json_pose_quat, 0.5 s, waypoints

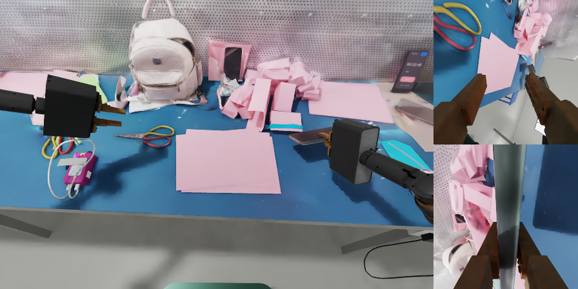R 599 -308 97, 80 19 -57, -55 -12 -82, 9. L 599 264 182, 28 -78 -55, 26 -49 83, 34. Base. Head 0 57. Camera 237 1 586, 57 1 -82, 1 -100 0
{"right": {"position": [0.599, -0.308, 0.097], "rotation": [0.367, -0.693, 0.551, -0.286], "gripper": 0.009}, "left": {"position": [0.599, 0.264, 0.182], "rotation": [0.469, 0.861, 0.186, 0.062], "gripper": 0.034}, "base": [0.000, 0.000, 0.000], "head": [0.000, 1.000]}

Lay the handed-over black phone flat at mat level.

{"right": {"position": [0.614, -0.360, 0.045], "rotation": [0.347, -0.683, 0.572, -0.293], "gripper": 0.000}, "left": {"position": [0.643, 0.401, 0.162], "rotation": [0.285, 0.933, 0.195, 0.099]}, "head": [0.001, 0.999]}
